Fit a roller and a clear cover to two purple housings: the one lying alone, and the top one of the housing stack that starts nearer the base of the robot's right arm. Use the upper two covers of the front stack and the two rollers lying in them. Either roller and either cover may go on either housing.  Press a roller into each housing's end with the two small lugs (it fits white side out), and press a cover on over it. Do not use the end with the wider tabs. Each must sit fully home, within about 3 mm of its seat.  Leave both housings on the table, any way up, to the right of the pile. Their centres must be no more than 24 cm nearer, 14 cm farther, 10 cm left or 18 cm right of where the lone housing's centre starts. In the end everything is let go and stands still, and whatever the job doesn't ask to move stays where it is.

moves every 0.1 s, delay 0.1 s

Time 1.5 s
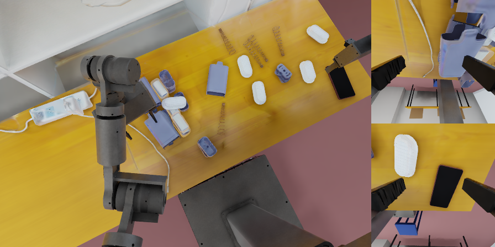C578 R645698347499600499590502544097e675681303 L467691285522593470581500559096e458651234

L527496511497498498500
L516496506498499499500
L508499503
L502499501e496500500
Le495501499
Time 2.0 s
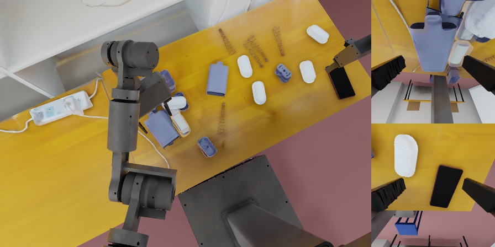C578 R645698347499600499590502544097e675681303 L476690289525591466580501560096e463644238

hold
hold
hold
hold
hold
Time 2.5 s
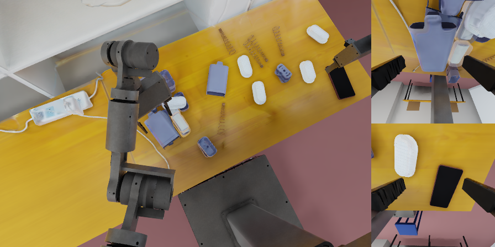C578 R645698347499600499590502544097e675681303 L476690289524591466580501560096e462645238

L502503496501500500490
L505506491501500500490
L505516491500500499495
L504525494
L501524497
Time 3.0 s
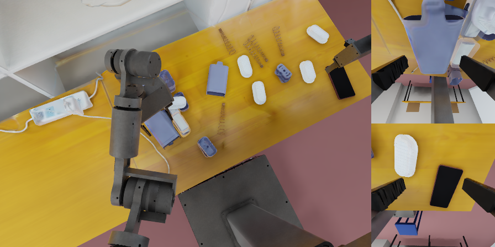C578 R645698347499600499590502544097e675681303 L478697286525591468580499560086e462650235

L500522499
L500516499
L499511499e493503498
L499506499500501500460e493501499
L499502499499500501460
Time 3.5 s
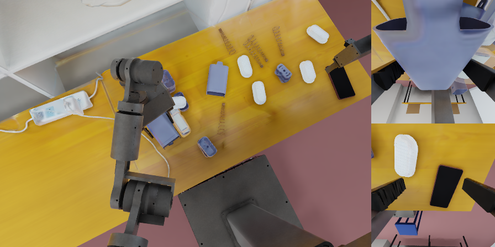C578 R645698347499600499590502544097e675681303 L478704285525591467580499560075e461653233

L499501499499500501460
L499500499500500500460
L500500500500500500460
hold
hold
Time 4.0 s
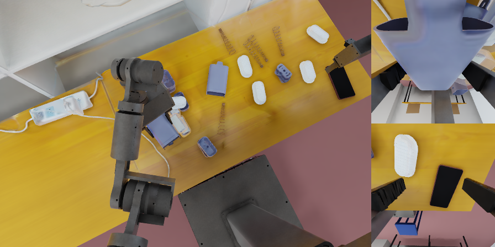C578 R645698347499600499590502544097e675681302 L478704285525591467580500560075e461652233

hold
hold
R494500499 L500497499
R488500497501500501500 L500493499
R475499493503499502500 L500490500
R464499490505499503500 L501488499
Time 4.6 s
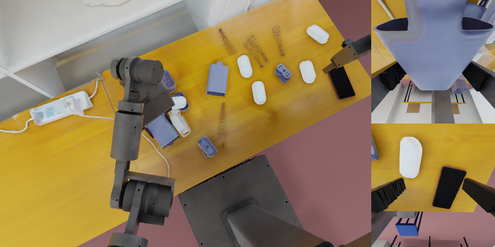C578 R639698346497600501589502545097e671681300 L477701285525591467580500560075e461652233

R453499488506499504500 L502479498
R447499485506498504500 L502471497
R445499484506498504500e473503485 L493475501504501501490
R445499484506499504500e475502485 L484481504507502503490e486501500
R446499484506498504500 L469488506511504505490e477508495
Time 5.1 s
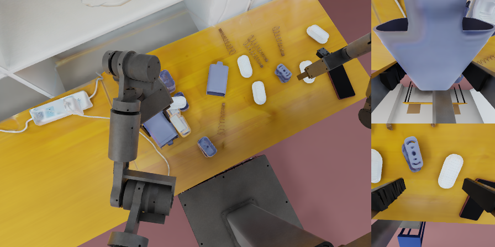C578 R611698338490599514588503547097e656683292 L475689285522593471581499558075e459652233

R446499483506498504500 L456494508515505507490
R446498482506499504491 L453496508517506508490
R446498481507498504491 L450496509517506509490
R446499481507498504491 L449496509516506510490
R446499480506499504493 L449495509517507510490
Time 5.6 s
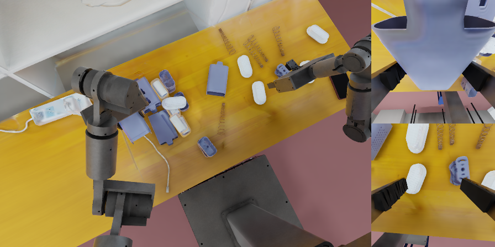C578 R581697329482595526587503550085e642683281 L449686290505600501588495547075e444659227

R447498479506498504492 L455496507514506509490
R447498479506498504493 L461497505511504508490
R447498478507499504491 L474497504508503506490
R448498477507498504492 L484499502505502504490
R449499477506498504491 L493500501
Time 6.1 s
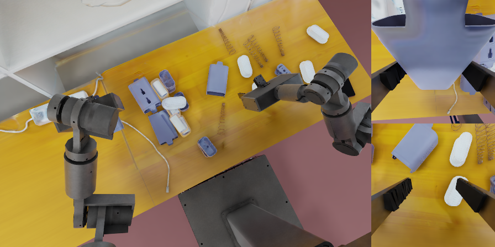C578 R552696318473589538585503552072e630680270 L431684294493597522592498539075e432664220

R449498477507499504493
R449498476507499503492
R449498475507498503493
R449497475507498504491e479486495
R449498474507499504492e478484498
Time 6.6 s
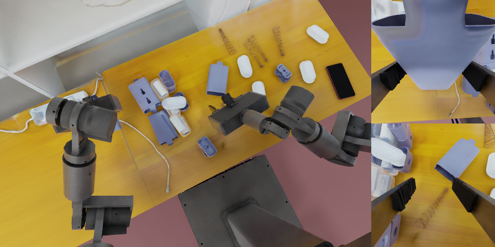C578 R523695306466580549584502555057e618673261 L430684293492597522592498539075e431664219

R450498475507499503493
R450497474507499503494
R456498477506499503500
R463499480505498503500e479479498
R475500487504499502500e485485504
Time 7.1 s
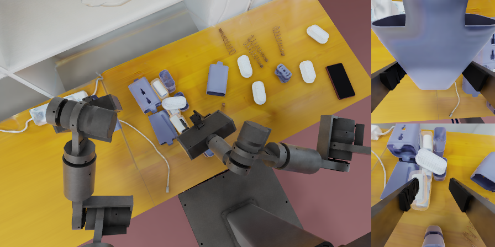C578 R498695293460572557583501556050e606664257 L430684293492597522592498539075e431664219

R485500494503500501500
R493500496
R499499498
hold
hold
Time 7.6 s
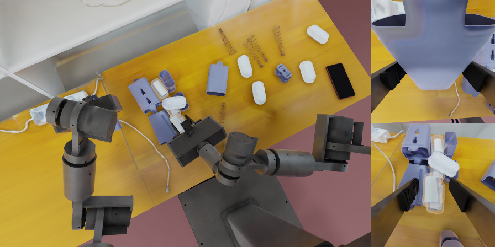C578 R494695291460570559583500556050e603661257 L430684293492597522592498539075e431664219

hold
R499504500500499500500
R498508499
R499516500500498500500
R499521500e505505509
R501517500e502503511
R501510502
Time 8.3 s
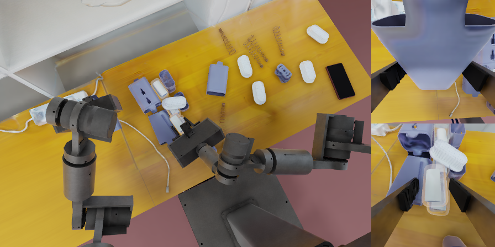C578 R493703291458570558581500558050e604662259 L430684293492597522592498539075e431664219

R502507502
R502506502
R501503501500499500495
R501501500500499500495
R500501500500500500491
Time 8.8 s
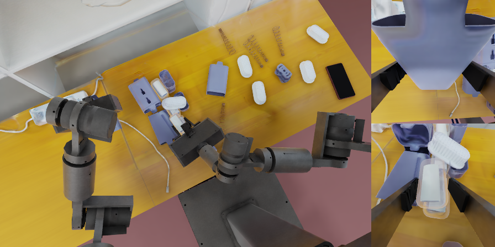C578 R494705292457570558581500559047e605663260 L430684293492597522592498539075e431664219

R500500500500500500491
R500500500500500500491
R500500501500500499491
R500500500500500500491
R500500500500500500495
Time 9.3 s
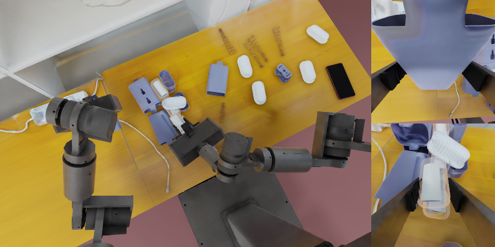C578 R494705291457570558581500559039e605663260 L430684293492597522592498539075e431664219

R501501501500500500495
R500499500500500500495
R500500500500500499505e498498504
hold
hold
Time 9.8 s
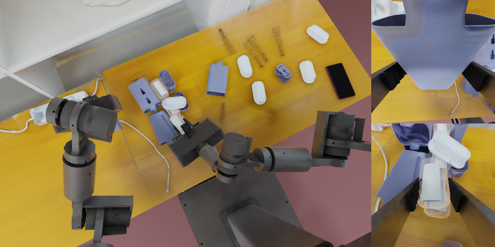C578 R494705292458570558581500559039e605663261 L430684293492597522592498539075e431664219

hold
hold
hold
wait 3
R500496500
R501492500
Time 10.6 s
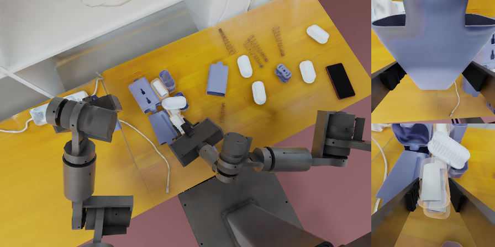C578 R494705292458570558581500559039e605662262 L430684293492597522592498539075e431664219

R504485499498501500500
R506478498496502500500
R518479496490504500500e502500514
R531483494483507499500e506504517
R538486494480509498500
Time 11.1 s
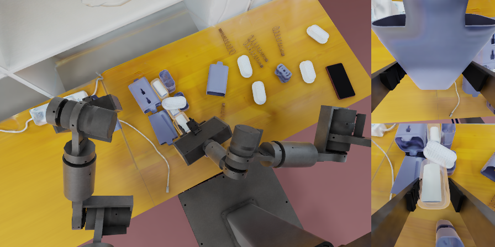C578 R503695289463579549585508552039e606663265 L430684293492597522592498539075e431664219

R543488491477511497500
R545493491477512496500
R545496491477513496500e507504511
R545502491478514494500e508505512
R544507493479514492500
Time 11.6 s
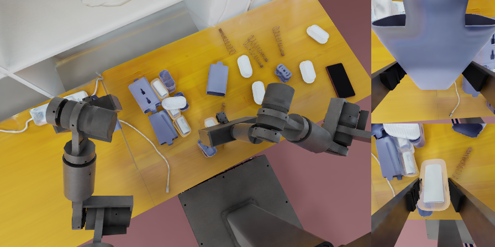C578 R529692284479597516596517524039e610666269 L430684293492597522592498539075e431664219

R544510491479514492500
R545512491480514491500
R538518492484512491500
R531522494487510492500
R521517495491506494500e512509505
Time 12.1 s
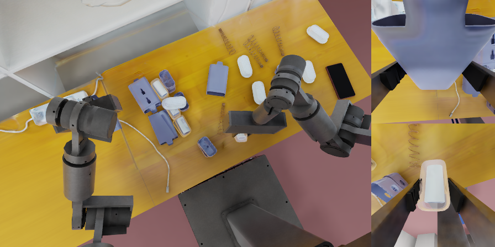C578 R551701279496599485600503496039e615670269 L430684293492597522592498539075e431664219

R511511497495503497500e509506507
R506506500
R502502500
hold
hold
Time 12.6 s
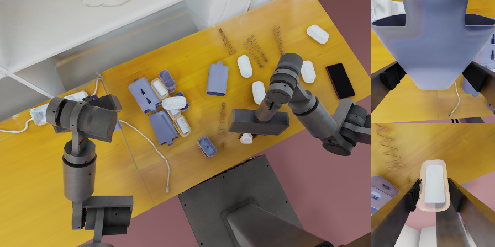C578 R554704278498598480600500493039e618672272 L430684293492597522592498539075e431664219

R500502502496500500500
R500504504493500500500
R500507507485500501500
R500509509477500502500
R501505509478500502500
R501502508481500501500
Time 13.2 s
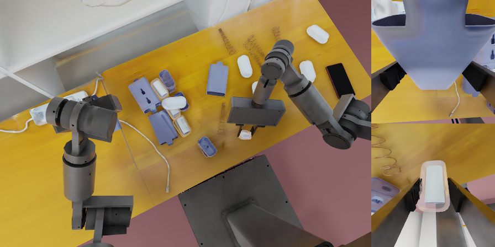C578 R554707281497587451600500493039e618670278 L430684293492597522592498539075e431664219

R501500507483501501500
R501498506484501502500
R500498504484500502500
R500498503484500501500
R500498501488500501500
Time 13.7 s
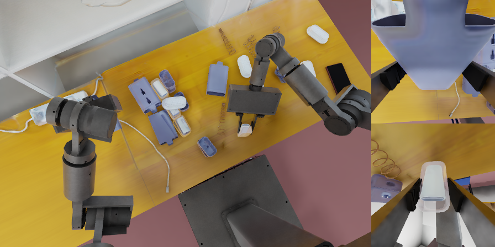C578 R554707284495566425600500493039e618666287 L430684293492597522592498539075e431664219

R500499500491500501500
R500500500495500500500
hold
hold
hold
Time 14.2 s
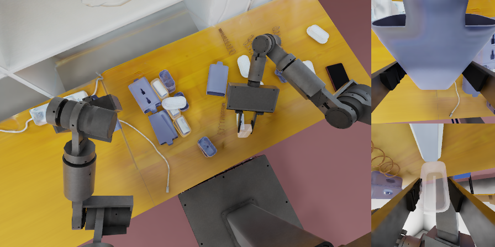C578 R554706283494560420600500492039e618664291 L430684293492597522592498539075e431664219

R500494500
R500487500501500500500
R501484500506500500500
R503483501510500500500
R507491502517500500500
R510499503524500500500
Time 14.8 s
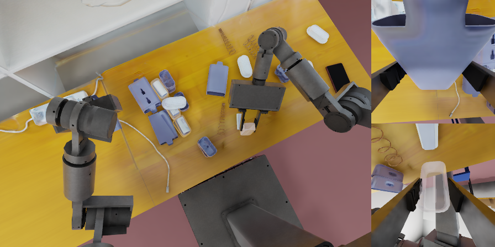C578 R556699285494573431600501492039e618666286 L430684293492597522592498539075e431664219

R511501503528499499500
R512501504530499499500
R512502504530499499500
R513503504530500499500
R513504504530500499500
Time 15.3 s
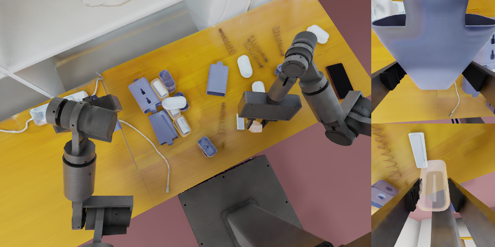C578 R563700288496598482600503494039e624674278 L430684293492597522592498539075e431664219

R512505504529499498500
R512508504529499498500
R513511504530499498500
R514513504530499498500
R513513504530499498500
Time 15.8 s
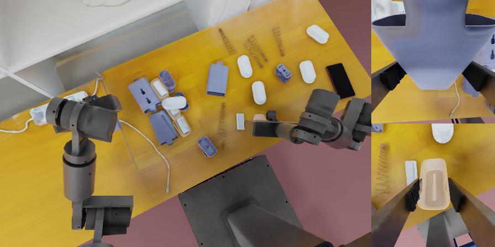C578 R570704291499592540600503497039e633681273 L430684293492597522592498539075e431664219

R512513503529499497500e517512489
R512512503527499497500e516511486
R509515501519500498500
R506518500513500499500
R504514500507500499500
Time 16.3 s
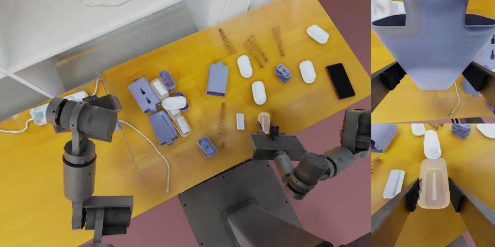C578 R575712293501566575600501498039e641687268 L430684293492597522592498539075e431664219

R502511499e510506483
R500505500501500500524e508505484
R502502498500500499523
R500500500500500500506
hold
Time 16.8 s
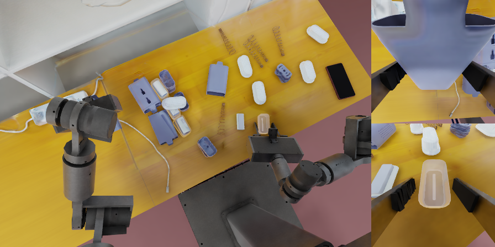C578 R575714293502564577600500498063e644688264 L430684293492597522592498539075e431664219

hold
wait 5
R500495500 L505500500499503499490
R500489500 L511500500499505498490
R500482506499499499500 L523499500499510496490
R501478512497498499500e498499502 L534498500499515494490
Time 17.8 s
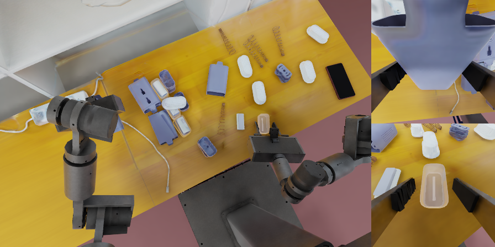C578 R576710294502565576600499498063e643688267 L436684293498598521595496530075e433664220

R502483527495496498500e504499512 L543497501500518493490
R504490538493495497500 L549498501500521492490
R507490547492495496500 L551498501500522491490
R509490552491494496500 L551497501501522491490
R512491553491493496509 L551497501503522491490
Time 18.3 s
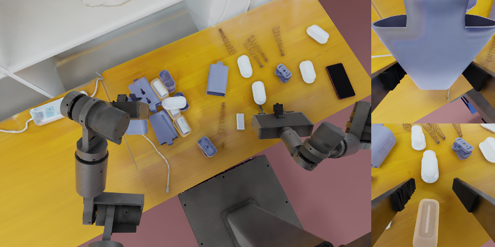C578 R578703314499575566599494509063e647686280 L463682294521596517598480491075e441663222

R516492552490492496509 L551497501504522491490
R521493550489491497508 L550498501504521491490
R526493548489491497506 L551498500505521490490
R533493541489491496508 L551498500506521490490
R539493536489490497506 L550498500507520490490
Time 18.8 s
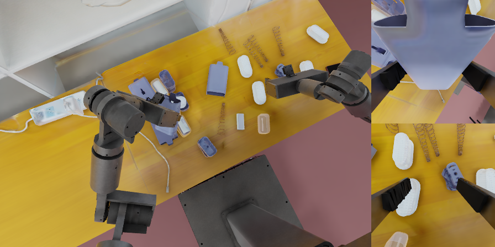C578 R590700339494588547595491529082e659681299 L491681294545588512579466450075e449663223

R545493529489490498507 L551497500508519490490
R549493522489490498506e537493517 L551498500509519490490
R551494516490490498508e539494512 L551500500510519489490
R552494512490490498506 L550501500510518489490
R546495508492492499500 L550503499511518489490
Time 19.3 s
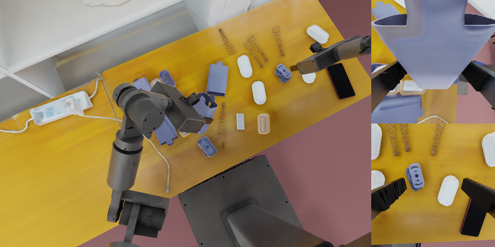C578 R616696350490596525586496550094e678677310 L520680295566575507547465419075e458664222

R540496506494494500500 L551505499512517489490
R527497503496495500500 L550508500512516488490
R516498502497497500500 L550510500513515488490
R507500501 L550511499513514488490
L550511499514514488490e513496501
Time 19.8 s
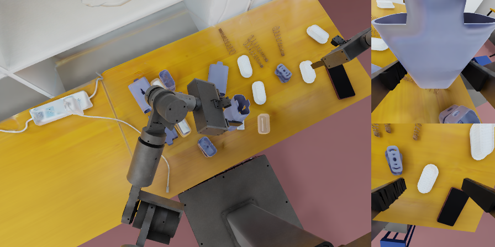C578 R629695351488598517583500556094e690674312 L548685295583556500512482402075e467665221

L543509499513511490490e510495503
L535509499511509491490
L524506500507506494490
L514503500504503497490
L507501500502502498490
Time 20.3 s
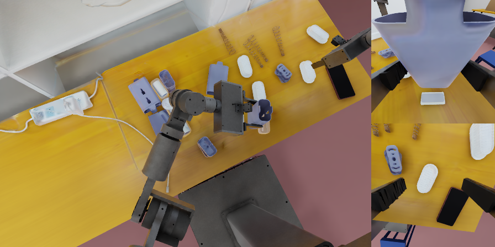C578 R629695351488598517582500557094e690674312 L565689295590544497496500400075e473663222

Le496498503
Le495499502
hold
hold
hold
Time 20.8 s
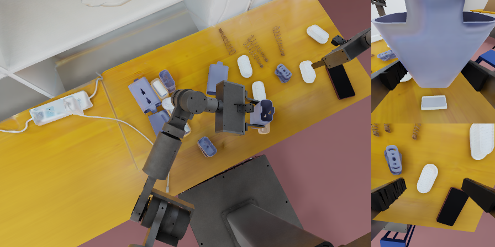C578 R629695351488598517582500557094e690674312 L566688295590543496496500400075e472663222

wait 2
L496502500
L492504500
L484508501500498500490
L476511502500497501490
L480514501500497501490e481508495
L486515501e484506496
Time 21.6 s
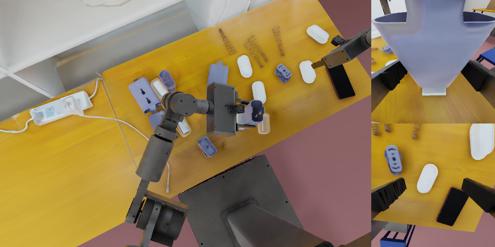C578 R629695351488598517582500557094e690674312 L557693296590544499499500400075e468665220

L492515499
L498511500
L500508500
L500506500
L500505500
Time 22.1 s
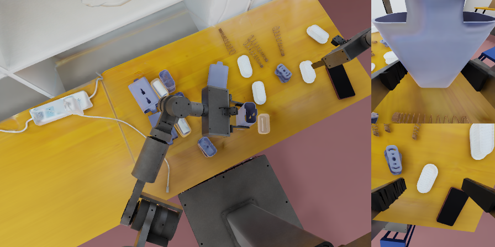C578 R629695351488598517582500557094e690674312 L555698296590544500500500400075e464666219

L500505499
L500500499
L500495500e493498502
L500499500e493498503
L499504500
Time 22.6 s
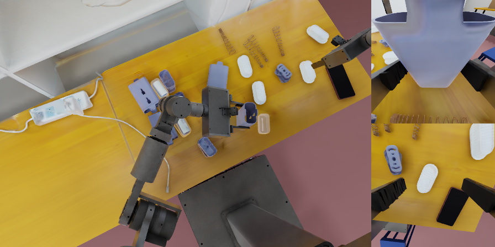C578 R629695351488598517582500557094e690674312 L555699296590544500500500400075e463666220

L500505500
L500505500
L500503500
hold
hold
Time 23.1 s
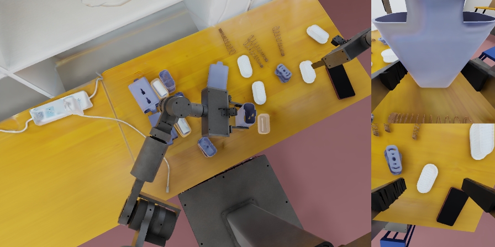C578 R629695351488598517582500557094e690674312 L555700296590544499500500400075e463666220

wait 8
L501496500
L502493500
L503489499
L505486499
L513483499
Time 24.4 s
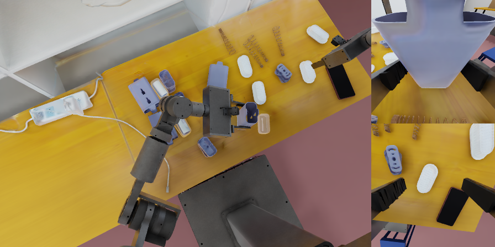C578 R629695351488598517582500557094e690674312 L557696296590544500500500400075e464666220

L521481498
L517486498
L511491499e500494506
L505496500e497495505
hold
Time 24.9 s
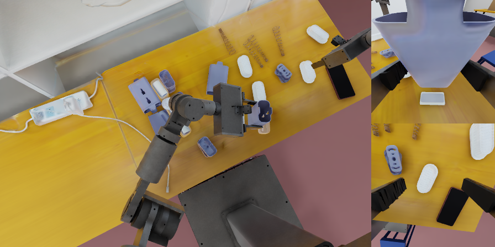C578 R629695351488598517582500557094e690674312 L564689295590544499499500400075e466664221

hold
hold
L502499502
L504498504
L503498502
hold
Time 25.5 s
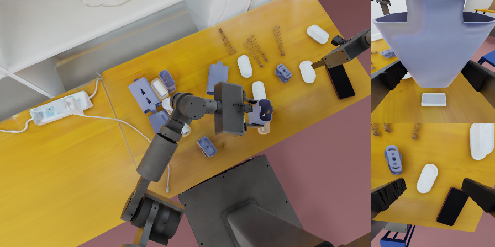C578 R629695351488598517582500557094e690674312 L565689296590544500500500400075e466663222

hold
hold
L494503500
L487506500
L480511500
L475516501499501500490
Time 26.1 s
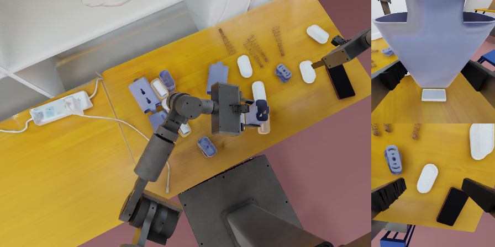C578 R629695351488598517582500557094e690674312 L560691296590544499499500400075e464664222

L484517501
L495515501
L499511500
L500507500
L500505500
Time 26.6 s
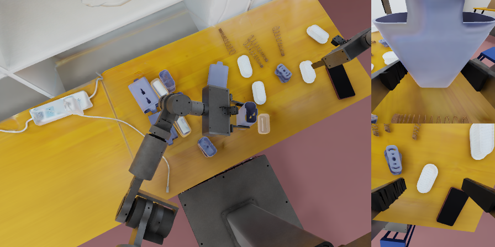C578 R629695351488598517582500557094e690674312 L556699296590544498499499400075e462665221

L500504499
L500499499
L500494500
L500499500e494498502
L500504500e494499502
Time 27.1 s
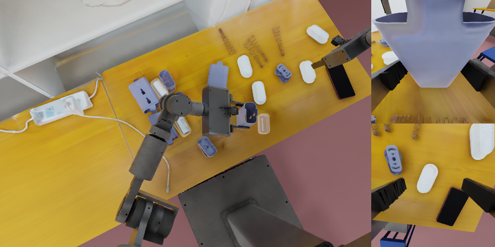C578 R629695351488598517582500557094e690674312 L556698296590544498499499400075e462665221

L499506500
L500506501
L500503500
hold
hold
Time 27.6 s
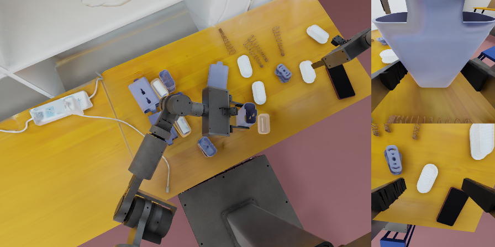C578 R629695351488598517582500557094e690674312 L556700296590544498498499400075e461664222

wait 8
L501497500
L501493500
L503488500
L506485500
L514483499
L521480498
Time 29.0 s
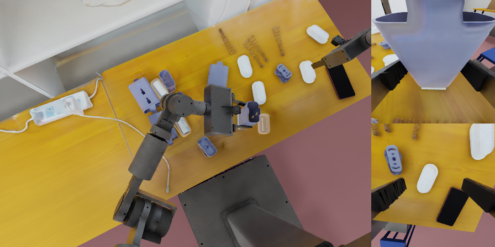C578 R629695351488598517582500557094e690674312 L559694296590544498499499400075e461664222

L518485498
L512491499
L506496499
hold
hold
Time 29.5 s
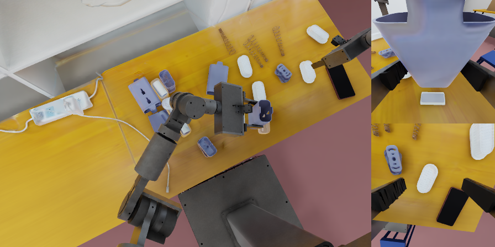C578 R629695351488598517582500557094e690674312 L565689295590544498499499400075e464663223

hold
L494502501
L488505501
L481511502
L477515502
L486515502
